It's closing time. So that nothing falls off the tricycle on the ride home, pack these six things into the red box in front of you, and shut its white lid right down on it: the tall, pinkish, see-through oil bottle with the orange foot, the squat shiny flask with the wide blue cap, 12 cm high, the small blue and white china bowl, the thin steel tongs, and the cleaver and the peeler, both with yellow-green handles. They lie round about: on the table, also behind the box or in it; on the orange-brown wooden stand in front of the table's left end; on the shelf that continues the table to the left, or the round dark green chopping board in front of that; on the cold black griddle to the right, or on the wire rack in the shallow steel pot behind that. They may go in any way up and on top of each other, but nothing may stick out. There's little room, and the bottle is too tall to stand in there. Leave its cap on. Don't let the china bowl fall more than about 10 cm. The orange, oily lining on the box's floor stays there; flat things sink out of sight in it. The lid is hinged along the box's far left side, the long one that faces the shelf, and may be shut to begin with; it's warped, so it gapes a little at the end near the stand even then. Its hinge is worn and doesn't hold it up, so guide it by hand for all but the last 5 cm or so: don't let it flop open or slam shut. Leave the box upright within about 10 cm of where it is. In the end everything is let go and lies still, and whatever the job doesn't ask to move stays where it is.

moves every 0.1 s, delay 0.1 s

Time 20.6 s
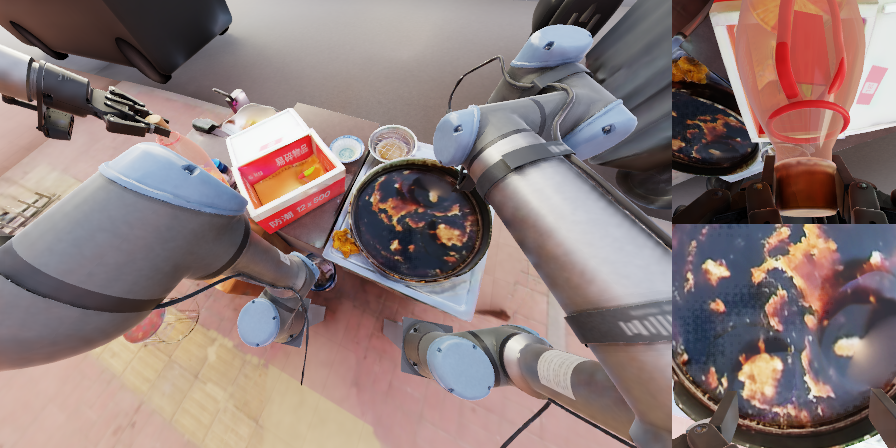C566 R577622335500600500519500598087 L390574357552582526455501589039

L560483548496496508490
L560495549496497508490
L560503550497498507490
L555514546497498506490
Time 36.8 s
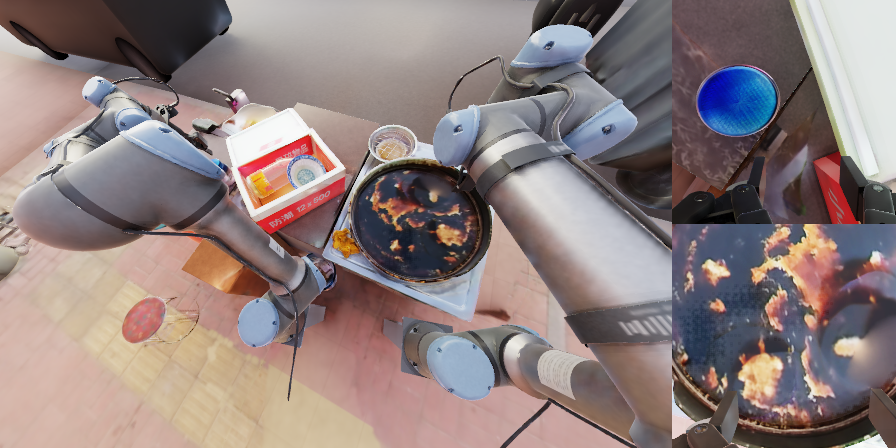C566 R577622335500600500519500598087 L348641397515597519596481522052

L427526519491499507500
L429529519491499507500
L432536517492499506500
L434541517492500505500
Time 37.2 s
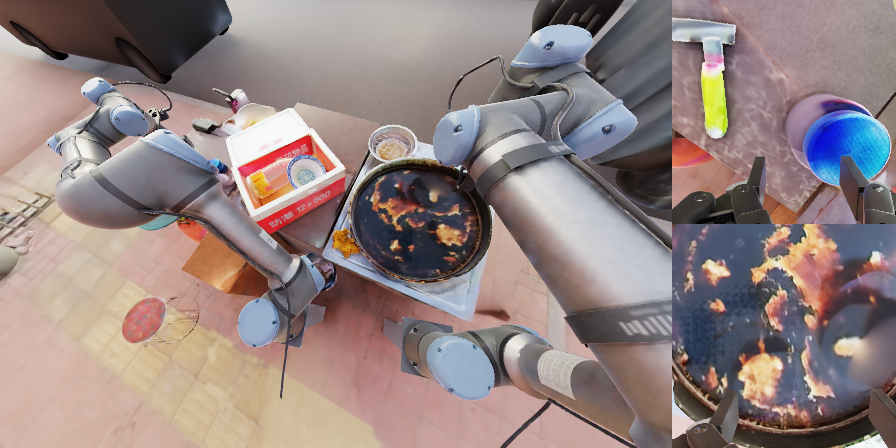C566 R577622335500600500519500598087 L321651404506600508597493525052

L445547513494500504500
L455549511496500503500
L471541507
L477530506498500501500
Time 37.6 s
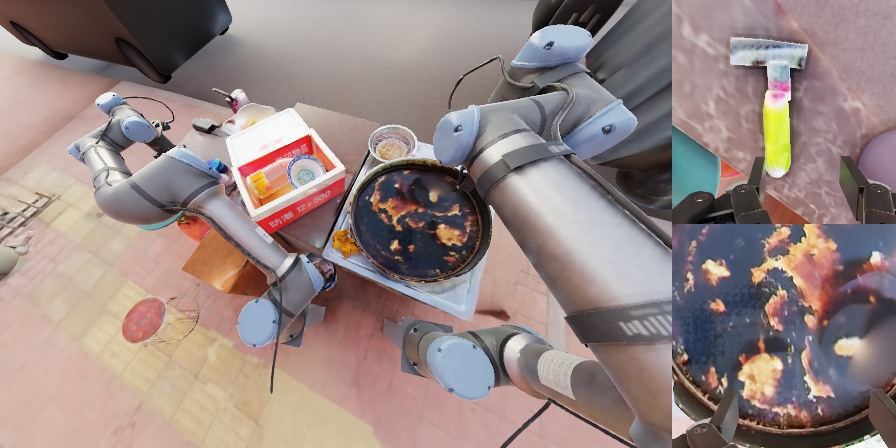C566 R577622335500600500519500598087 L302667409501600501597499525052

L489515503
L495507501
hold
hold
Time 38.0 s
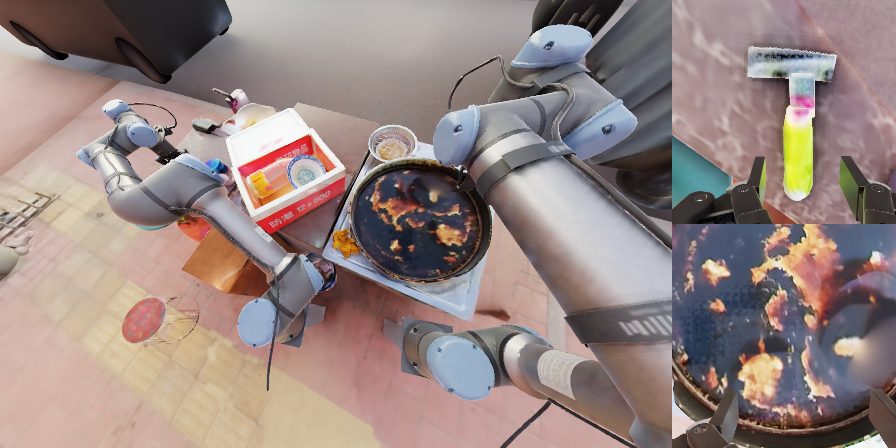C566 R577622335500600500519500598087 L298672410500600500597500526052

L500514502
L500527504500502500500
L500538504
L501540503
L501534502
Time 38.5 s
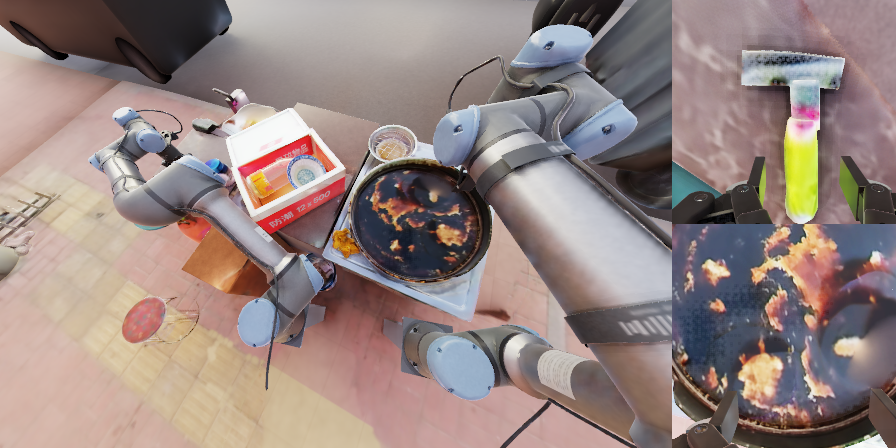C566 R577622335500600500519500598087 L297682411500600500597500524052

L501527501
L501514501
L501507501
hold
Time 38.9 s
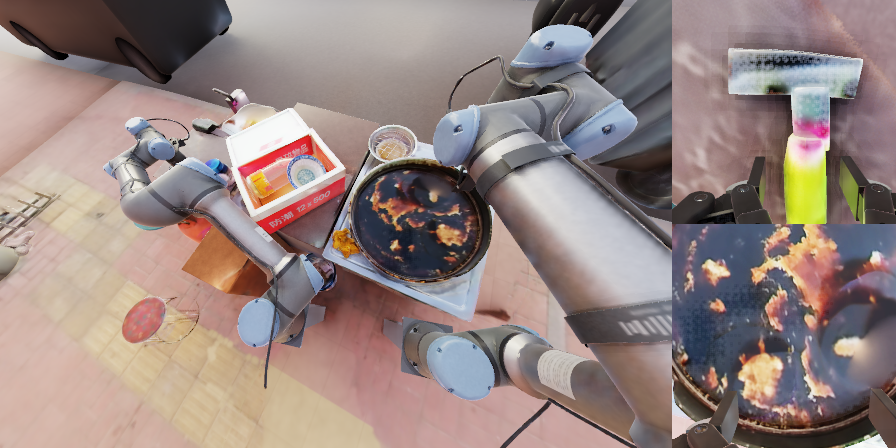C566 R577622335500600500519500598087 L297690411500600500597500524052

hold
hold
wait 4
L501500500500500500460
L501500500500500500460
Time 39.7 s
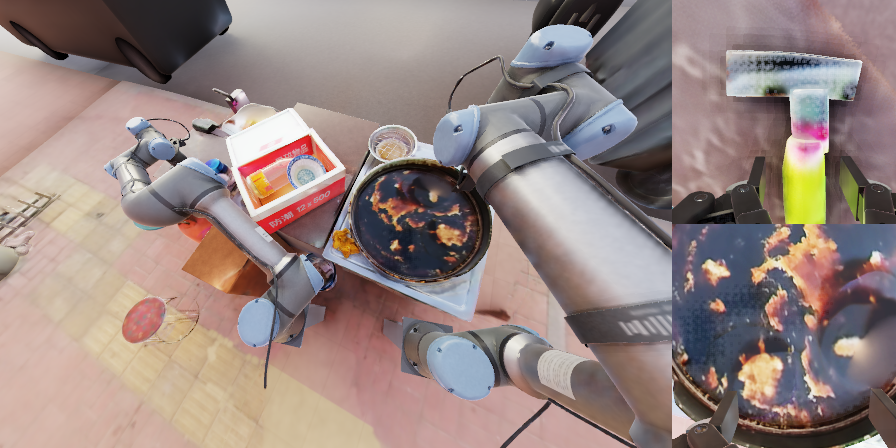C566 R577622335500600500519500598087 L297690412500600500597500524051

L500500500500500500460
L499498500500500500467
L500499500500500500474
L500500499500500500474
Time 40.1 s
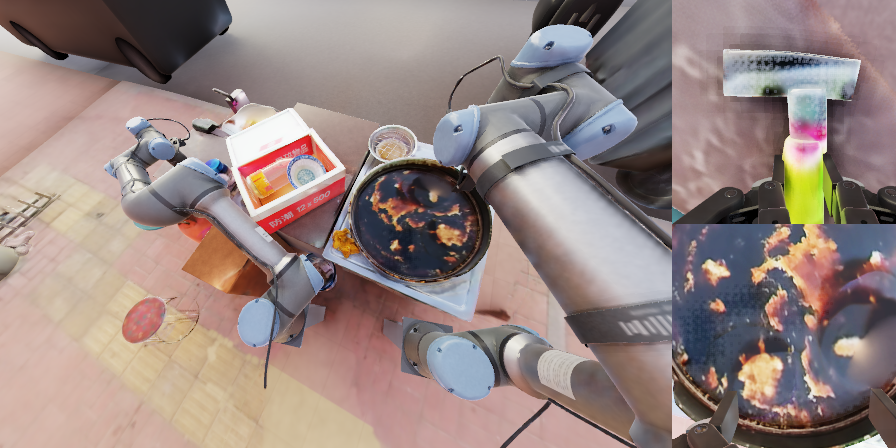C566 R577622335500600500519500598087 L297690412500600500597500524026

L501488499500500500474
L502473499
L514452497500503500490
L525441496501505500490
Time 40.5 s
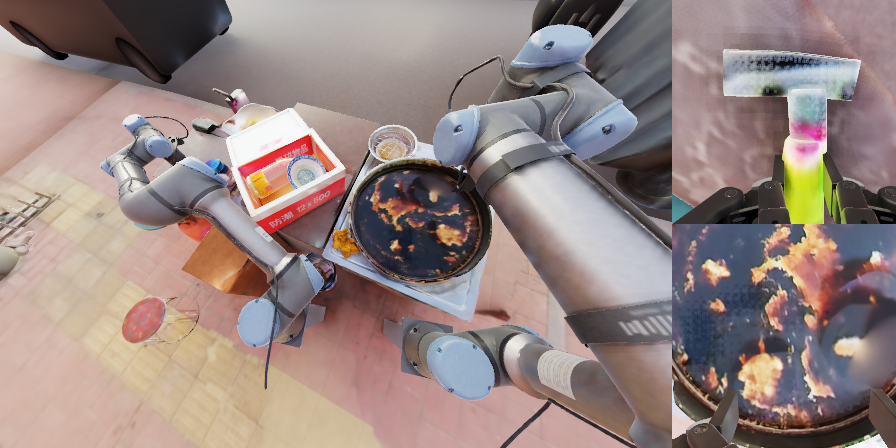C566 R577622335500600500519500598087 L298685411500600499597500524026

L539433494501508500490
L544433493500509500490
L555439491500512500490
L561447489500515500490
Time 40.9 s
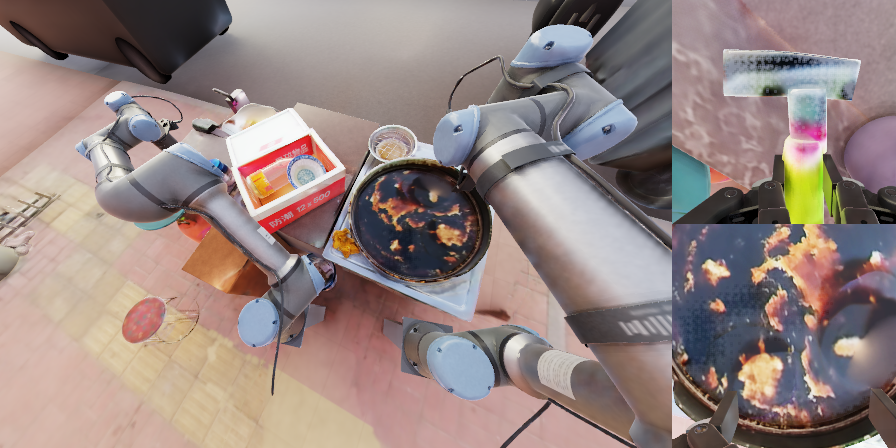C566 R577622335500600500519500598087 L312663409500600500599500514026

L569458487500518500490
L572462488500519501490
L575470487500520501490
L576473486501521500490
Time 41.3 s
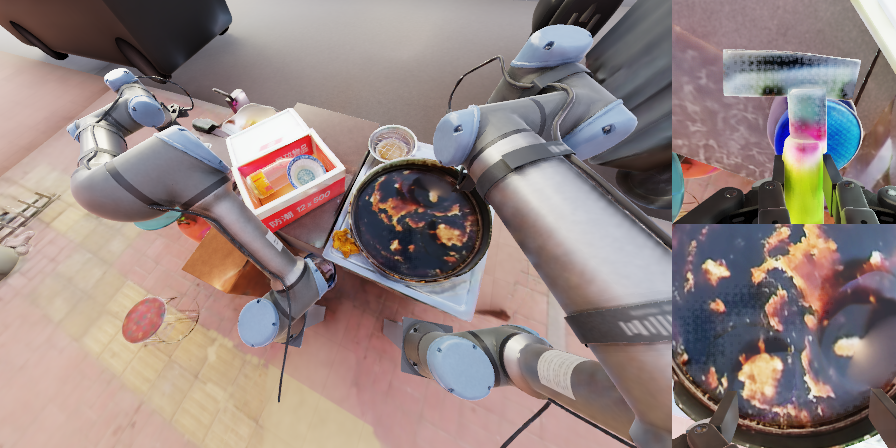C566 R577622335500600500519500598087 L337648405500600499600500492026

L577477486501521500490
L578478486501521500490
L578479487500521500490
L578480486500522500490
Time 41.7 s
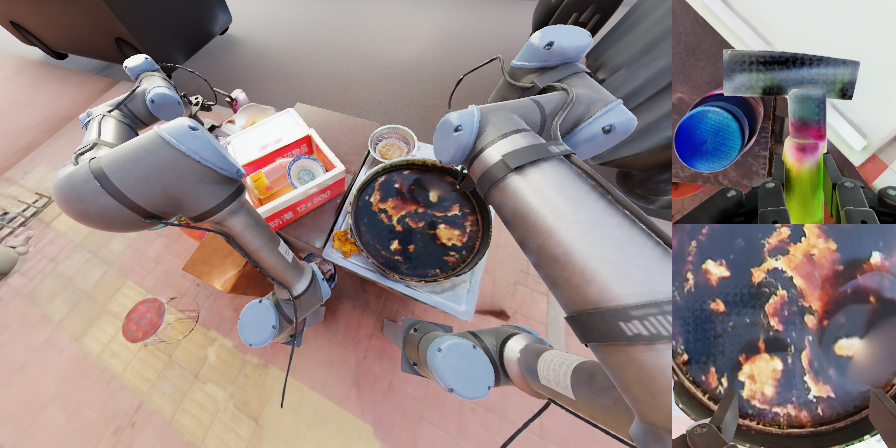C566 R577622335500600500519500598087 L365640399500600500594500466026

L579482486500521500490
L579484485500521500490
L579487485500520500490
L580490485500520500490
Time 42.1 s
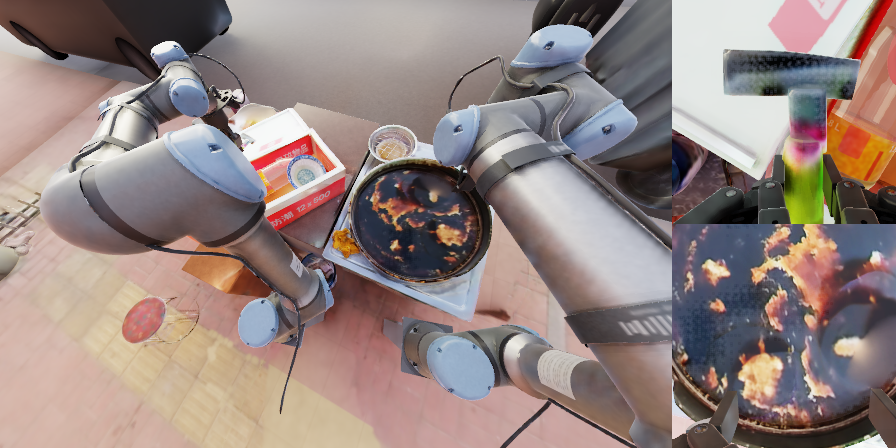C566 R577622335500600500519500598087 L394634394500600499582499442026

L580496485501518500490
L580499486501517500490
L579506485501515500490
L579510486500514500490
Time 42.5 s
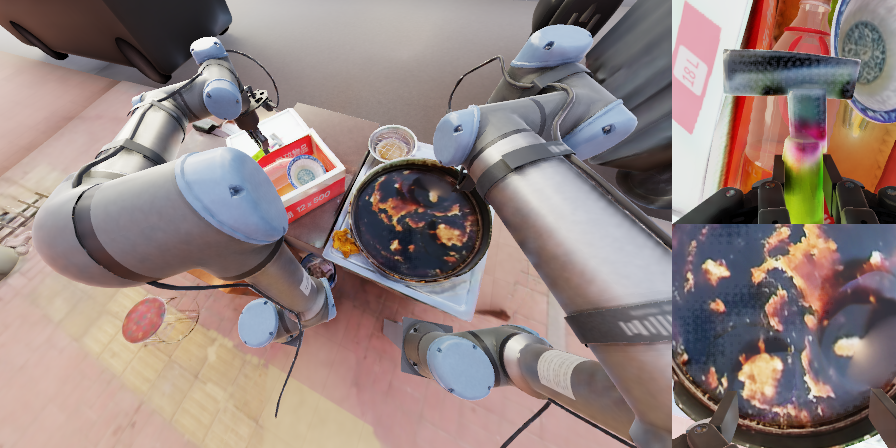C566 R577622335500600500519500598087 L423633389500600500566500425026

L573513486500512500490
L568512488500511500490
L550509490500508500490
L537507493500506500490
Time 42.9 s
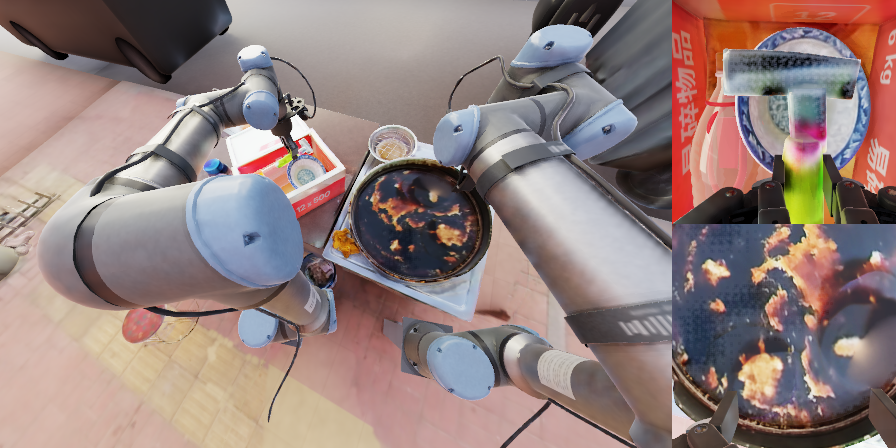C566 R577622335500600500519500598087 L449638385500600500554499416026

L517503496
L508501499
hold
hold
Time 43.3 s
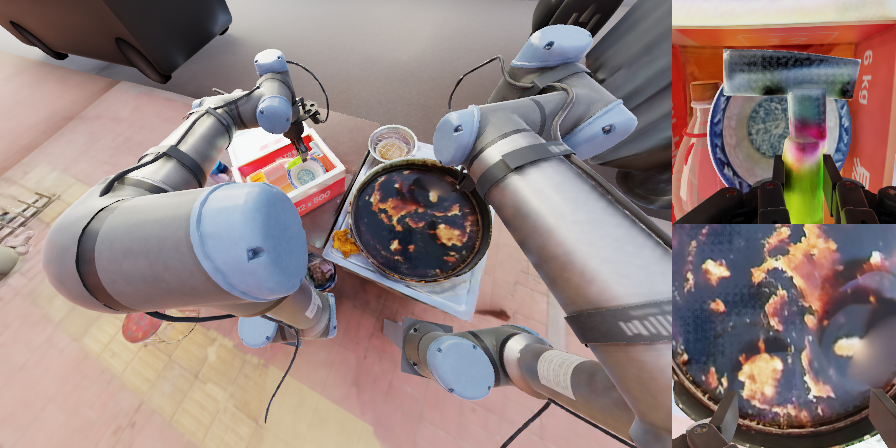C566 R577622335500600500519500598087 L456639383500600499551499414026

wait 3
L500509500
L500520500
L500537499
L500546499
L500544499
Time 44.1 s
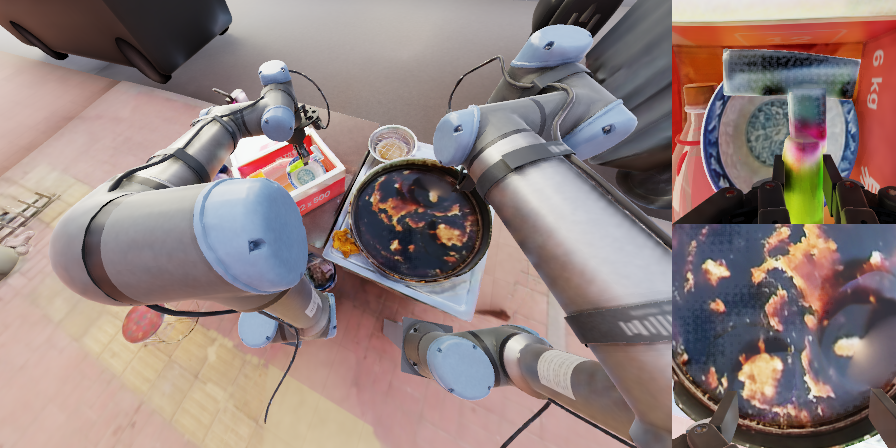C566 R577622335500600500519500598087 L455647384500600500551500414026

L500536499
L500527499
L500524499
L500514499
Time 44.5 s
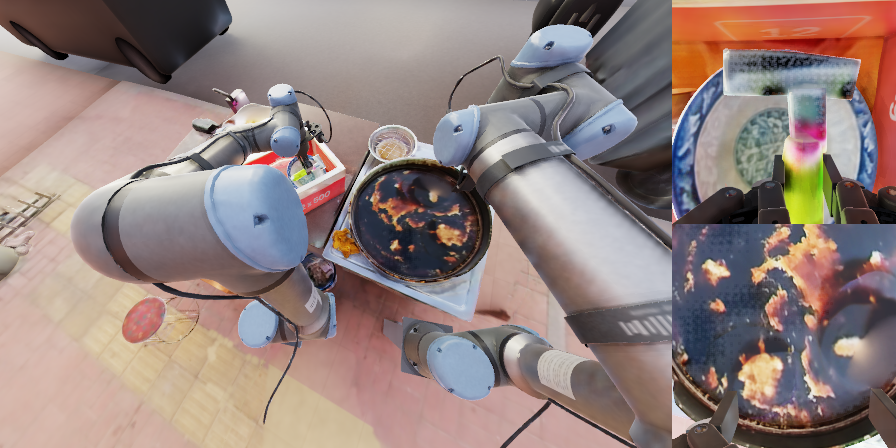C566 R577622335500600500519500598087 L455659383500600500551500414026

L500507499
L500502499500500501516
L500502499500500501516
L500502499500500500516
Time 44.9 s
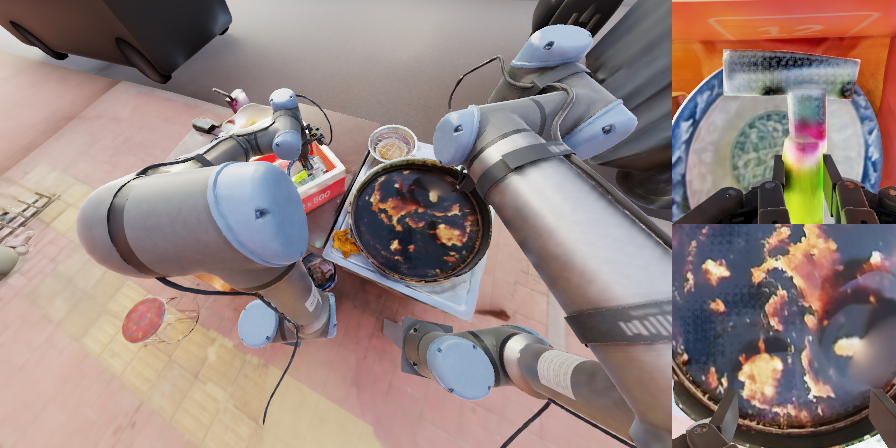C566 R577622335500600500519500598087 L455662384500600500551500414030

L500501499500500500508
hold
hold
hold
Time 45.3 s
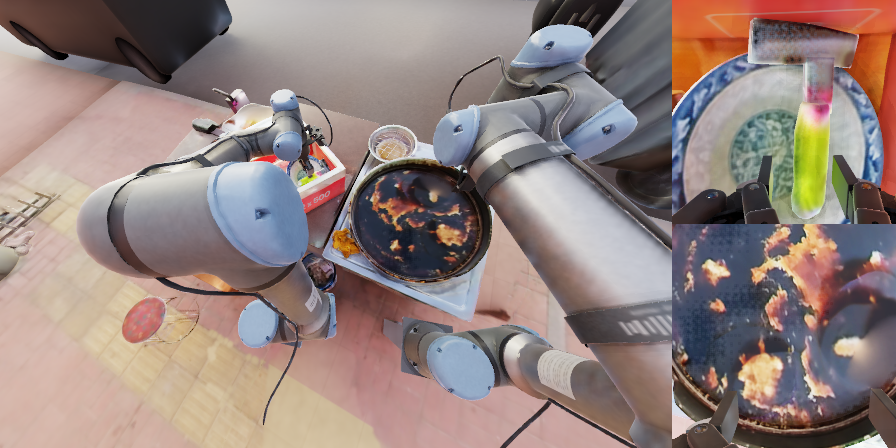C566 R577622335500600500519500598087 L455662383500600500551500414042

hold
L500488500
L499476500
L483467504
L466468507
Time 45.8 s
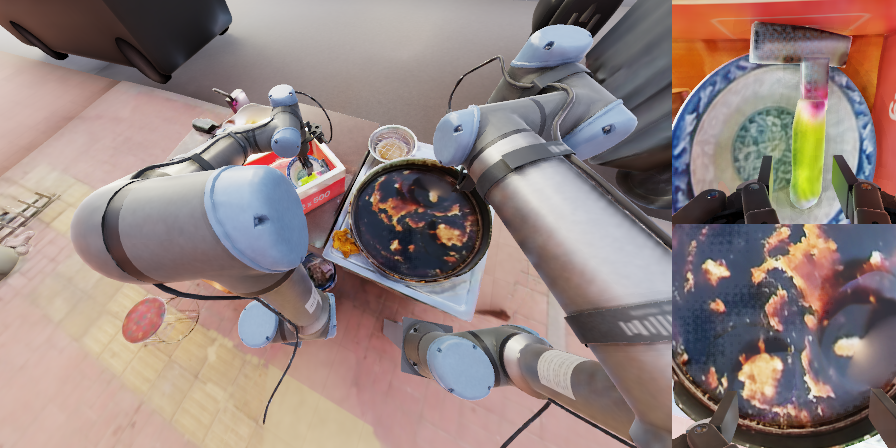C566 R577622335500600500519500598087 L455657383500600500551500414042

L445468511500499500500
L436468512
L428470514
L426474513500499500500
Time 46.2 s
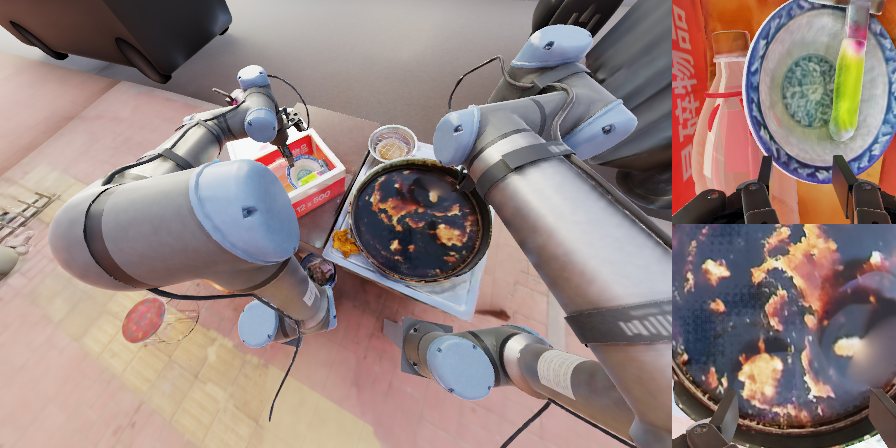C566 R577622335500600500519500598087 L436646387500600500552500414042

L425481514500499500540
L424487514500498500540
L423493514500499500540
L422496514500498500529
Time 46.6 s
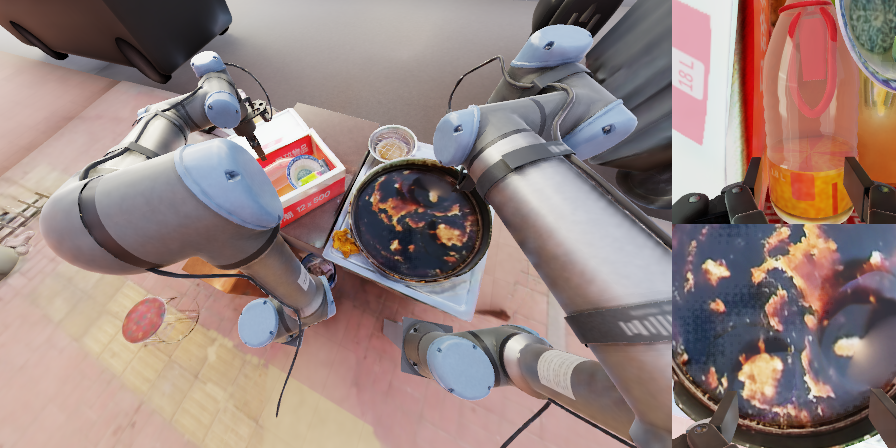C566 R577622335500600500519500598087 L409640392500600500553500415064

L422501514500499500517
L423504514
L424511514500499499500
L424515513
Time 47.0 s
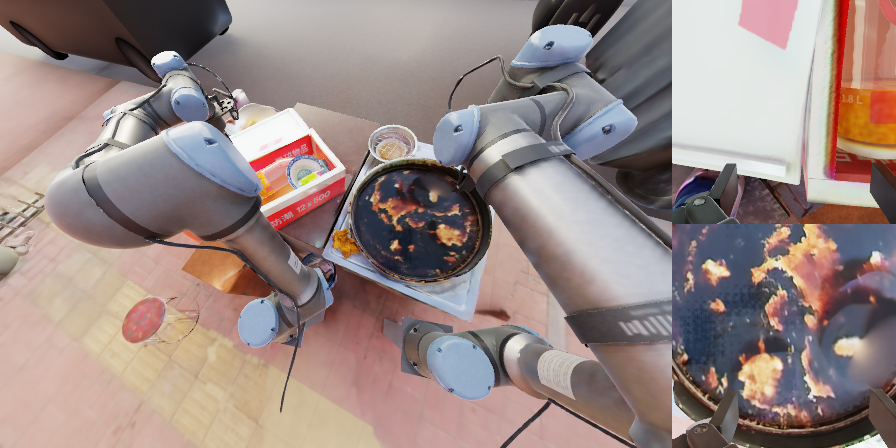C566 R577622335500600500519500598087 L381640397500600500554500416087

L425522513
L427526513500499500500
L434529512
L439527511
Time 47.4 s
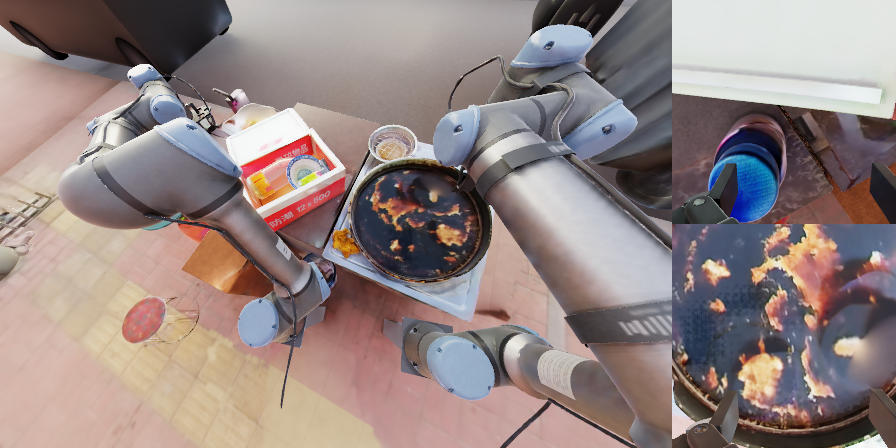C566 R577622335500600500519500598087 L354648402500600500555500417087

L454521508
L465516506
L484508502
L492504500
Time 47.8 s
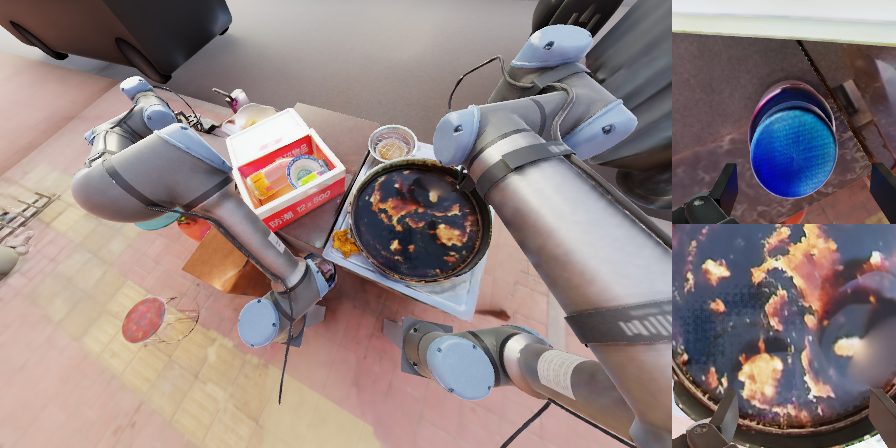C566 R577622335500600500519500598087 L339655405500600500555500417087

hold
hold
L501509501500498500500
L503518503
L503527503
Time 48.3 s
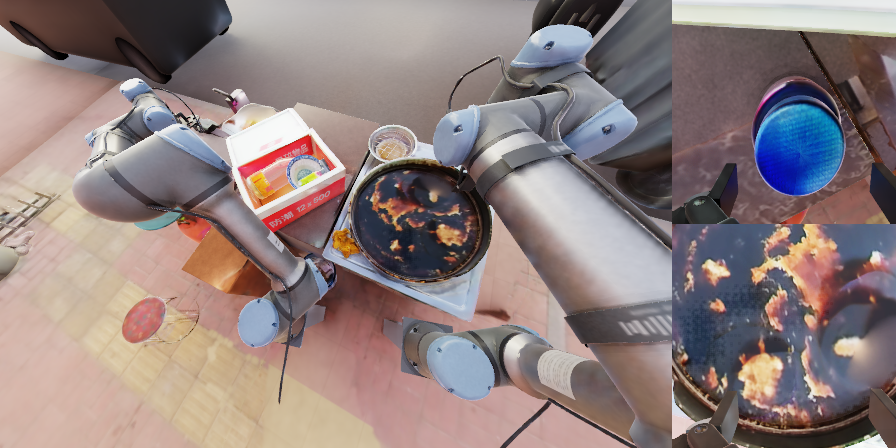C566 R577622335500600500519500598087 L338657405500600500556500417087

L503528503
L501525501
L501520501
L500511500
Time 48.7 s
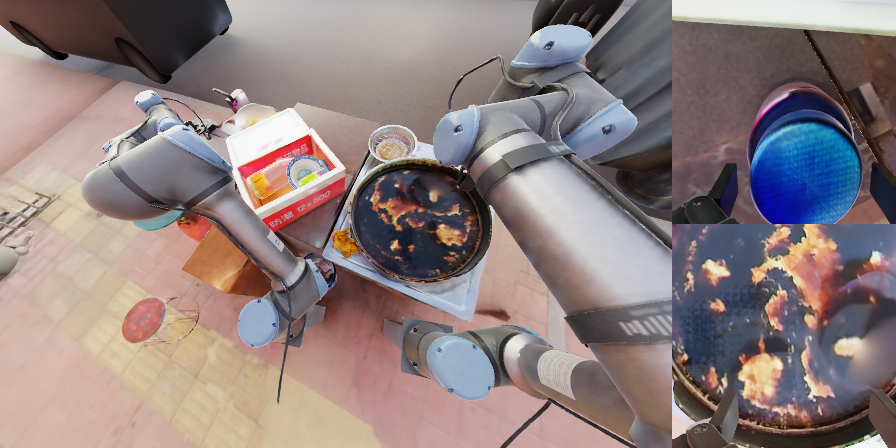C566 R577622335500600500519500598087 L338666405500600500557500418087

L500505500
hold
hold
L501501500500499500460
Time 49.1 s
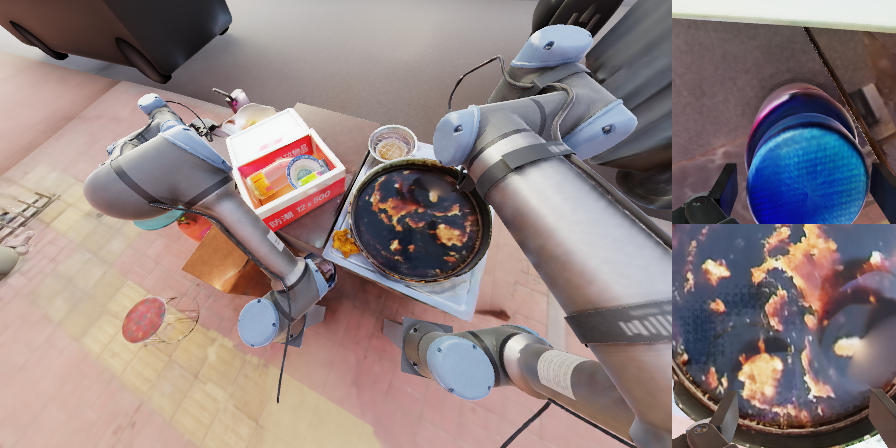C566 R577622335500600500519500598087 L338668405500600500557500418087

L500501500500499500460
L500500500500499500460
L500499500500500500460
L501499500500500500460
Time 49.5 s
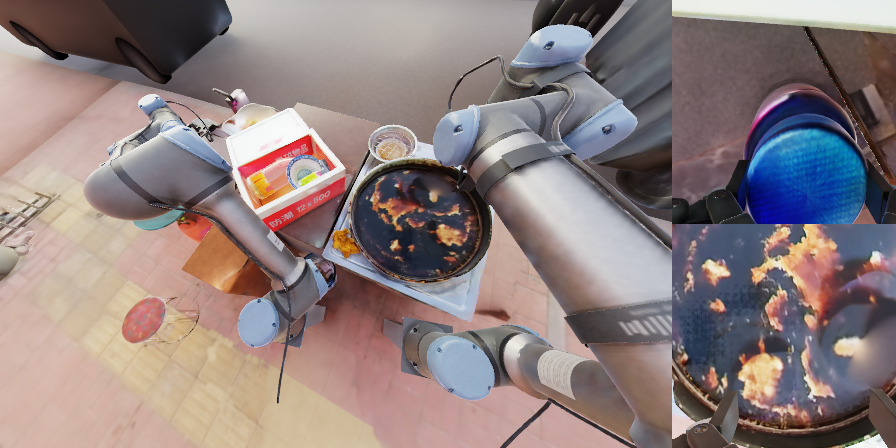C566 R577622335500600500519500598087 L338668405500600500558500418073

L501499500500500500460
L501487500
L501475500
L505454497
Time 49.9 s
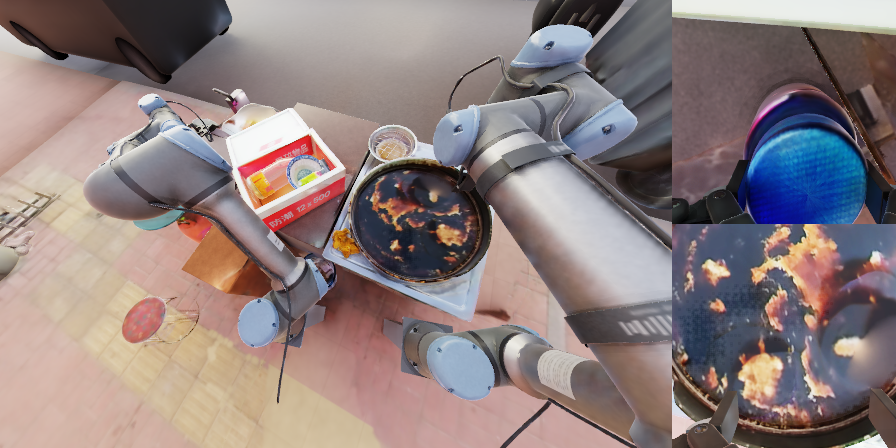C566 R577622335500600500519500598087 L339667405501600499558499418073

L509441495501498501490
L514429492501497501490
L515424491500496501490
L522425486500495501490
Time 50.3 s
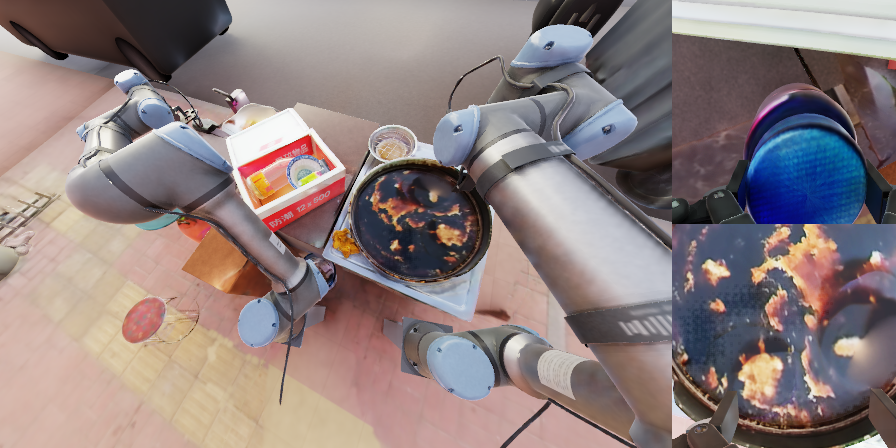C566 R577622335500600500519500598087 L342647403501600500560499420073

L529429482500492501490
L541440475501489500490
L548448470501486500490
L556461464501484500490
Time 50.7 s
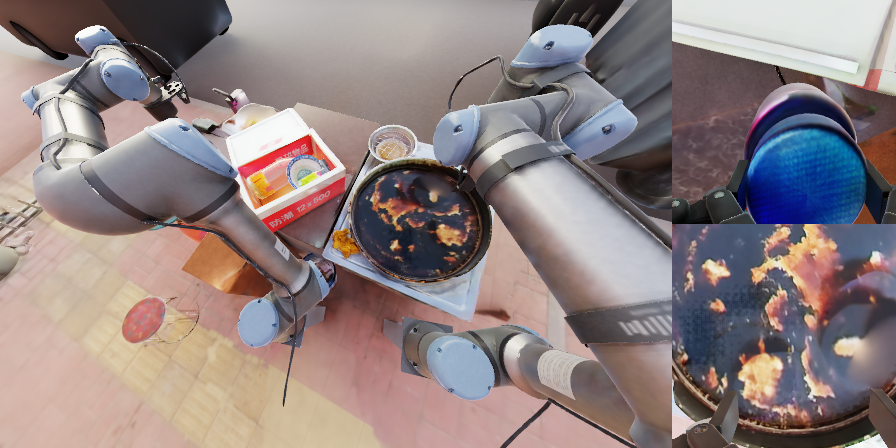C566 R577622335500600500519500598087 L354623396500600499568499427073

L559468462500482501490
L562477460500482500490
L563481460500481500490
L564488459500482500490
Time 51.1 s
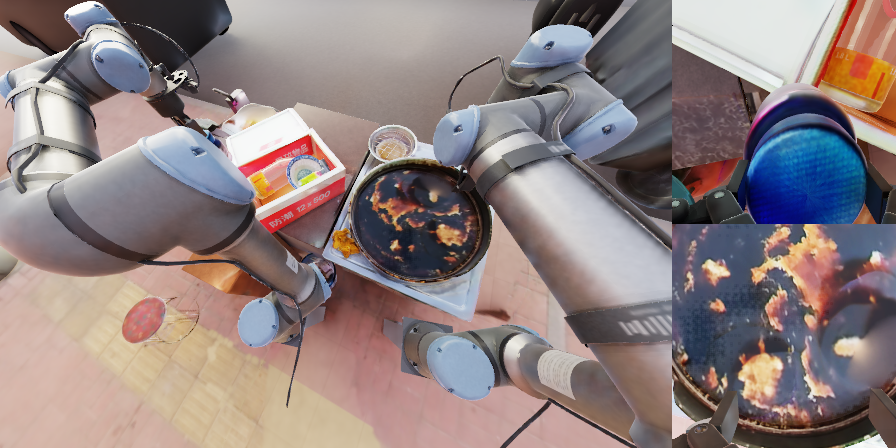C566 R577622335500600500519500598087 L375612382500600500583499444073

L565491460500482501490
L564499459500484501490
L563505460501485501490
L557513463501488500490
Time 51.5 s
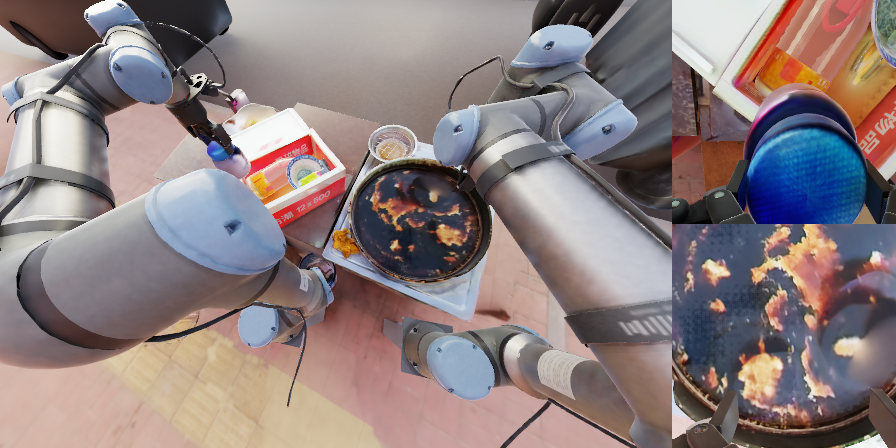C566 R577622335500600500519500598087 L399611367500600499593500463073

L551515468501490500490
L537513477500494500490
L527510483500495500490
L513504492
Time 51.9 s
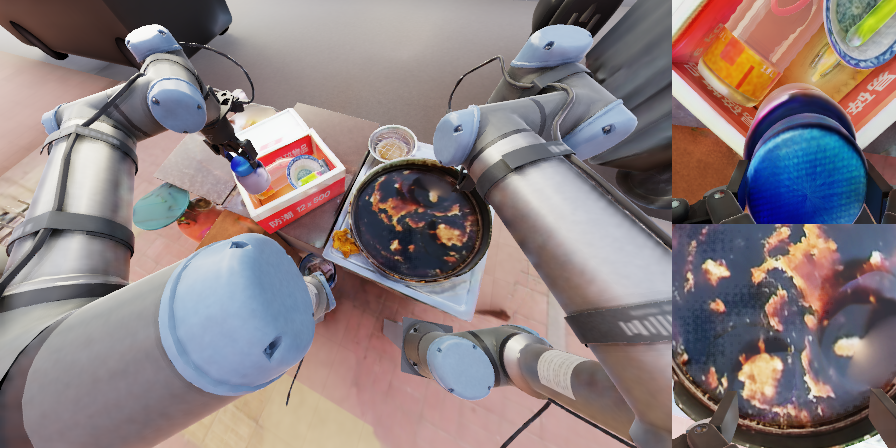C566 R577622335500600500519500598087 L416616356500600499597500474073

L506501496
L500498501
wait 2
L500512500
L500526500
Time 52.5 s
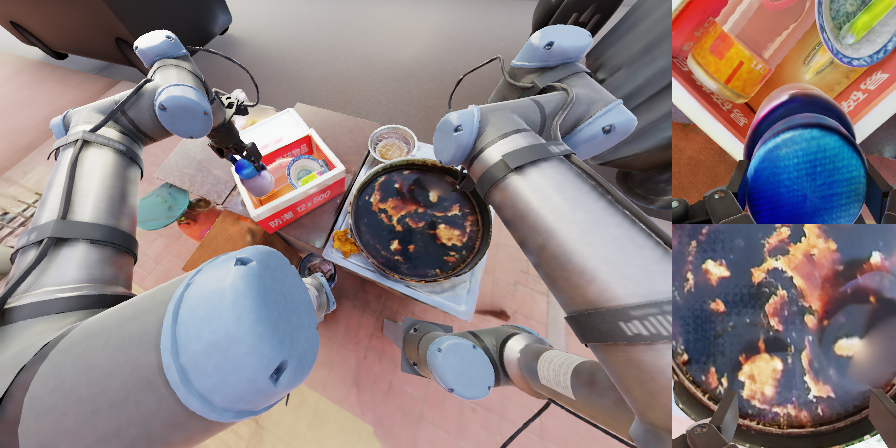C566 R577622335500600500519500598087 L418617355500600499597500476073

L500548499
L500559500
L500568500
L500567500
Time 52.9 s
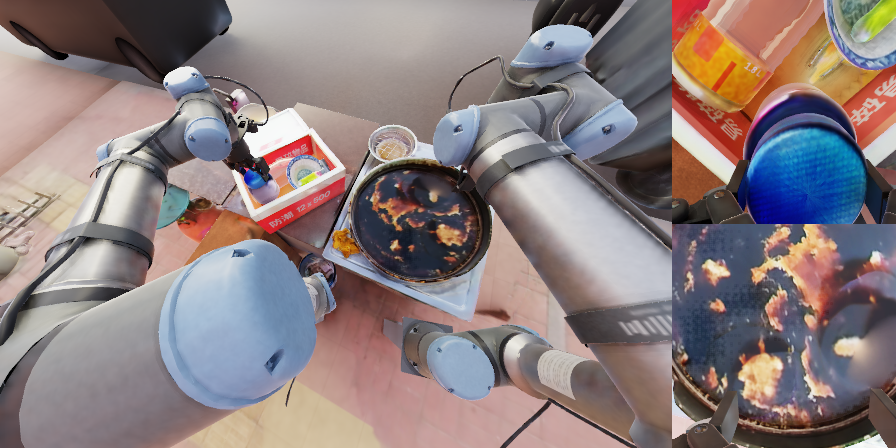C566 R577622335500600500519500598087 L418634355500600500597500476073

L500558499
L501550499
L500537499
L500530499
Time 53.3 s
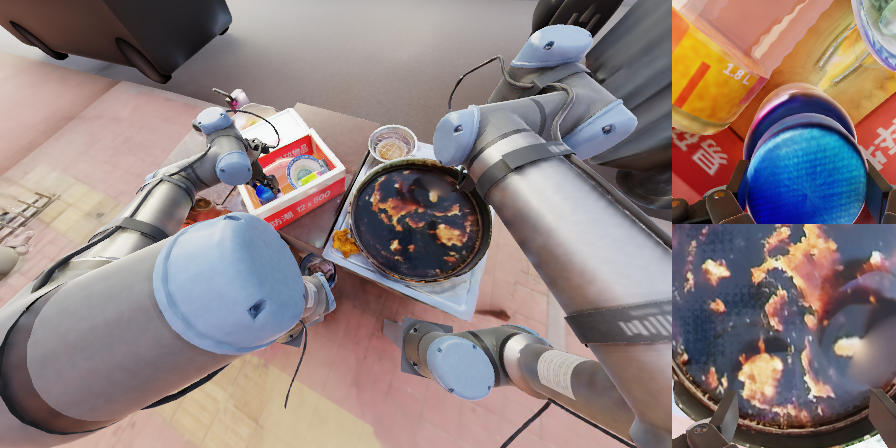C566 R577622335500600500519500598087 L418654355500600500597500476073

L500515499
L500507500
L500501500500500500515
L500501500500500500515
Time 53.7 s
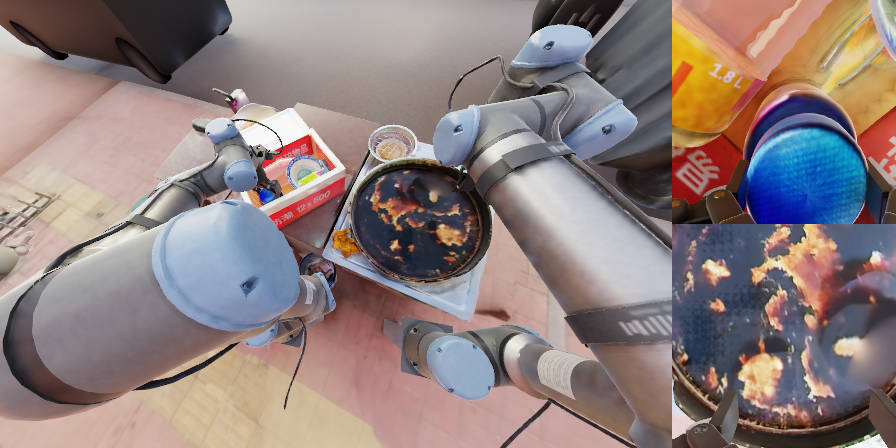C566 R577622335500600500519500598087 L418659355500600500597500476073

L500501500500500500515
L500501499500500500509
hold
hold
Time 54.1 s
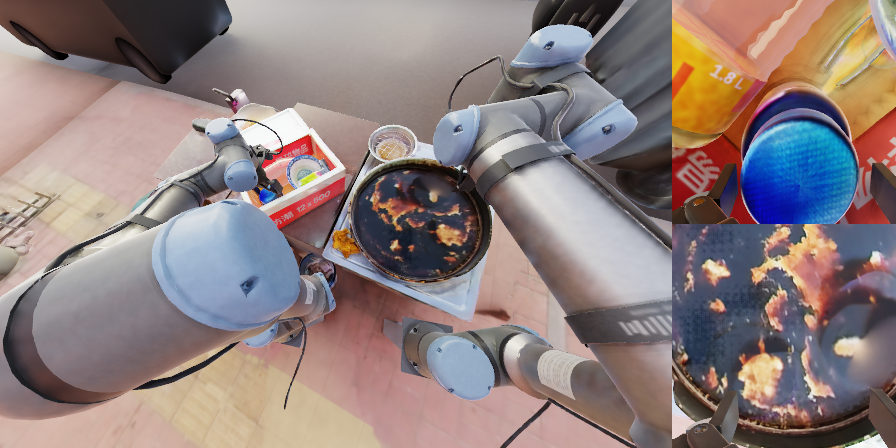C566 R577622335500600500519500598087 L418659355500600500597500476087

hold
hold
L499486501
L499473501
L486459513501496496500
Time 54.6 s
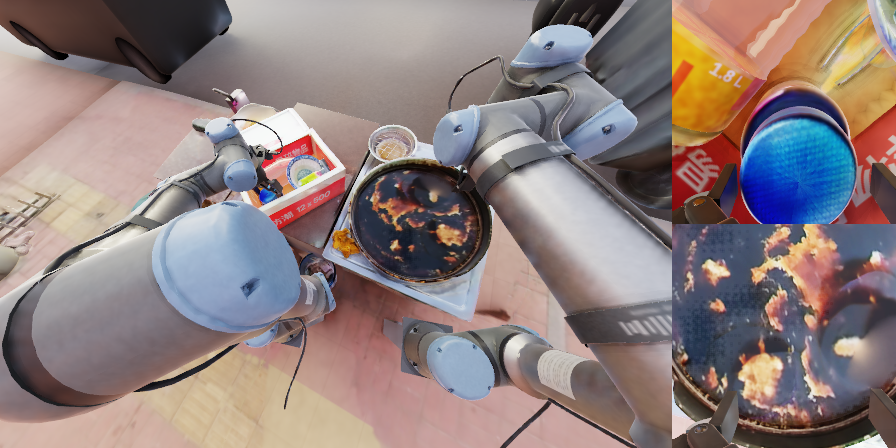C566 R577622335500600500519500598087 L418657355500600500597500476087

L475456523502491491500
L459453538503485486500
L455454542504483484500
L446466550505478480484
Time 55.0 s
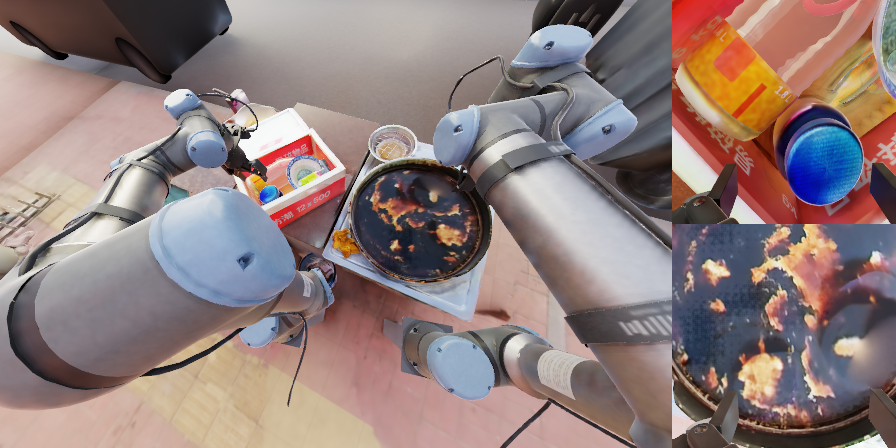C566 R577622335500600500519500598087 L409641364512599504599489488087

L443478553506475476484
L440496556506472473485
L440504557506471472500
L441516556506471472500
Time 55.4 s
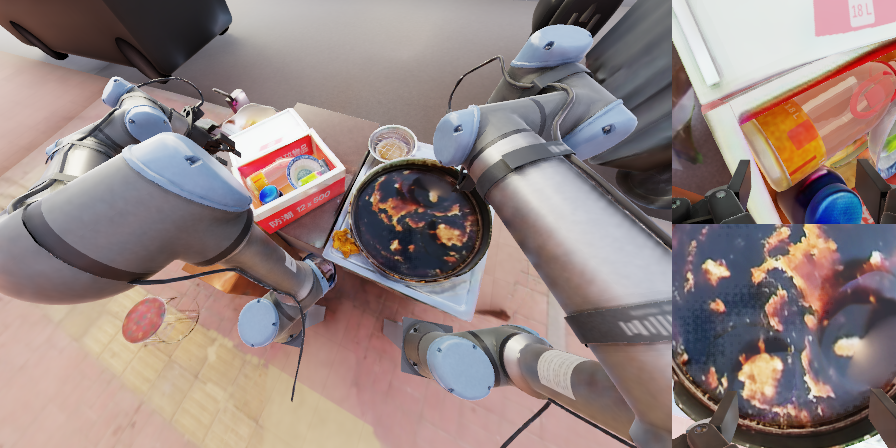C566 R577622335500600500519500598087 L388633383537591519590460516071

L440520556507470472500
L442527553507472473500
L443530553506472473500
L452537544504479479500
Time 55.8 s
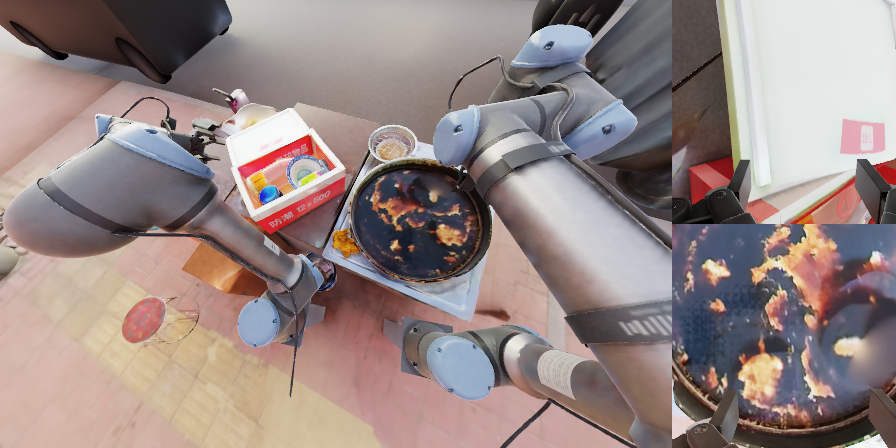C566 R577622335500600500519500598087 L366641403555571544560430539071

L459541537503483484500
L473537524502490491500
L480530518501493493500
L491516508501498497500
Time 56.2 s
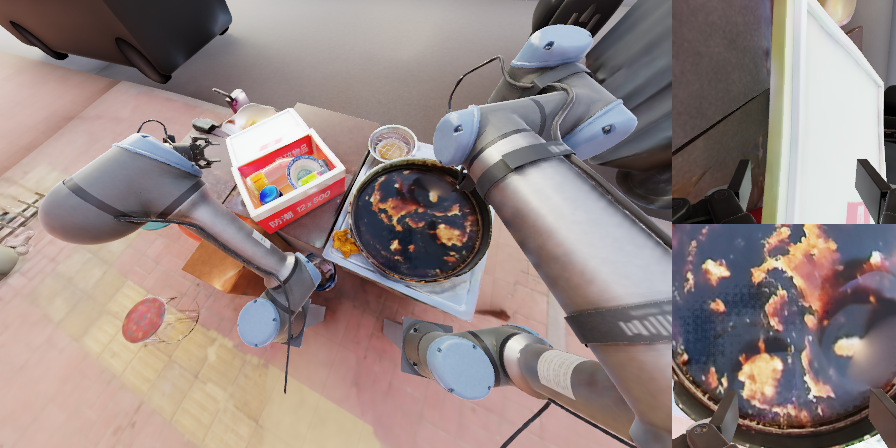C566 R577622335500600500519500598087 L353654416557559558537419546071

L495508504
L500501500
hold
hold
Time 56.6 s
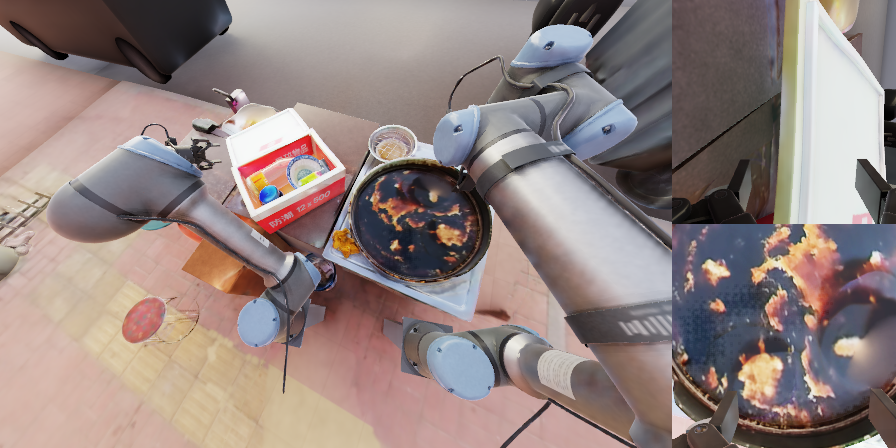C566 R577622335500600500519500598087 L351657417557557559535418546071

L507508506499500500494
L513514513499500500494
L520521520499500500495
L522523522
L521521520
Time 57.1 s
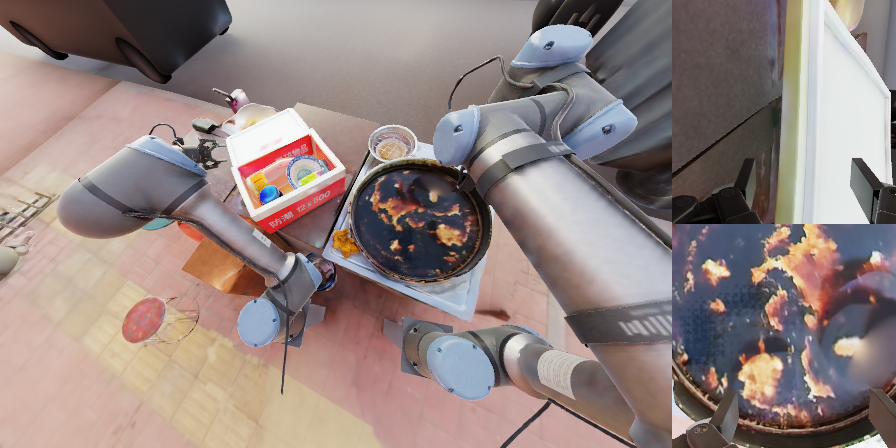C566 R577622335500600500519500598087 L356661422557558558535418546065

L519518517
L510502512503503503494
L504488510506506506494
L498474508509509509500
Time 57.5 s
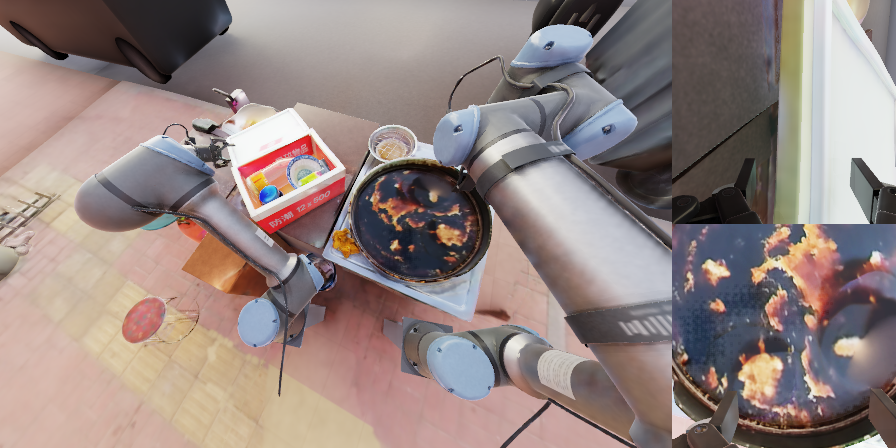C566 R577622335500600500519500598087 L361666428557558558537418544062

L498467508510510510500
L500462505511512511500
L501458504512513512500
L503453500513515513500
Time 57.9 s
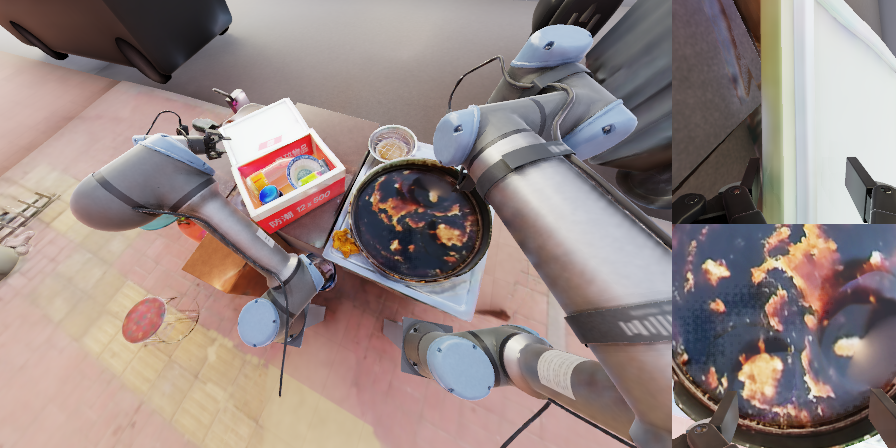C566 R577622335500600500519500598087 L360655430558558558552419528059

L504450497514515513500
L507450491514516514500
L508451487515516514500
L509451483515517514500
